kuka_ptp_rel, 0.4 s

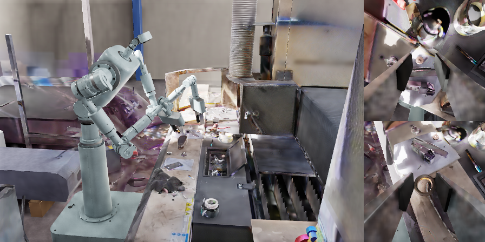R joints 155 -106 -125 -93 18 87 -23, 346 149 77, 25 56 -79, 91 -41 0, 38. L joints -147 -97 122 -114 9 126 -59, 479 302 84, 18 11 -98, 54 -84 0, 40. Camera 573 -1774 844, -10 93 -34, 99 11 0

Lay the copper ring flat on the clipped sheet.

R: PTP_REL {A1 1.62, A2 -5.85, A3 -3.54, A4 13.10, A5 -3.67, A6 -9.03, A7 2.01}
R: GRIP(24.8)
L: GRIP(39.3)
